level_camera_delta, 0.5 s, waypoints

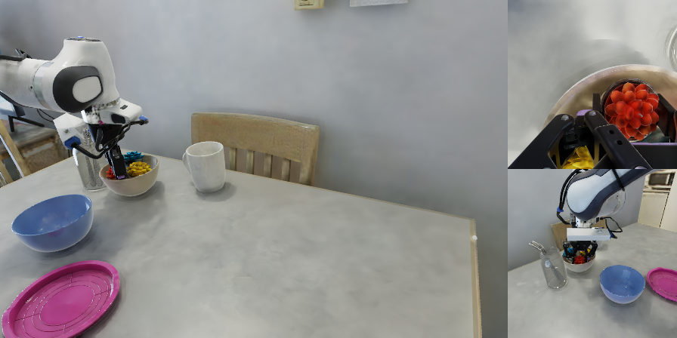R -388 377 754, -9 99 10, -54 -14 83, 51. Camera 431, -3 45 89, 100 8 0

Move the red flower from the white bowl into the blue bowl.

R487416467499512495460
